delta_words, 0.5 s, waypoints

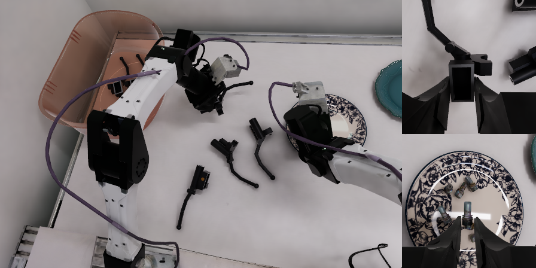R 182 796 374, 25 55 80, 95 -29 -10, 15. L -109 789 462, 44 89 10, 36 -7 -93, 28. Camera 876, -15 90 42, 99 16 0

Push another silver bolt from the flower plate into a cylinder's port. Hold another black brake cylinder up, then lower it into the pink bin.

R left 60 up 41 near 27 tipaway 5 ccw 10 tipright 23 close 15 L right 4 up 32 near 21 tipnear 1 ccw 28 close 28
